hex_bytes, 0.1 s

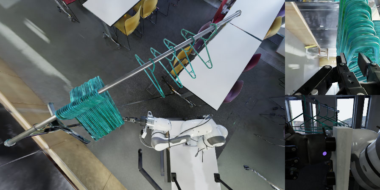R -133 682 -44, -99 0 15, 0 -100 1, 27. Camera 1329, 0 98 19, 100 0 0

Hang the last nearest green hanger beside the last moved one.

80580A7FD7F28037FCFFA
